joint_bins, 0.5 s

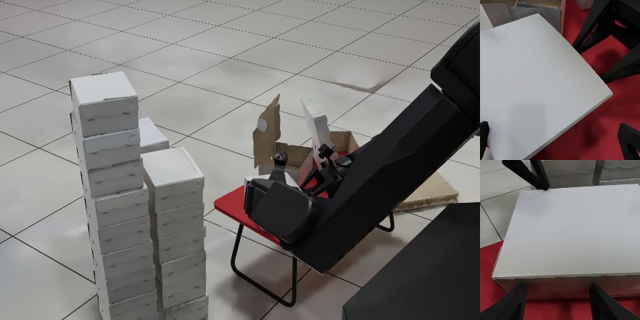R joints -29 19 62 -59 -30 20 -6, 457 2 50, 47 80 -36, 86 -52 -2, 49. L joints 31 -30 -52 67 31 -36 -14, 457 98 80, 33 -73 -60, -91 -41 1, 100. Camera -272 1057 871, 58 -65 -49, -75 -66 -1

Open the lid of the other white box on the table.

125 120 128 135 129 127 129 127 130 127 128 123 127 124 131 255
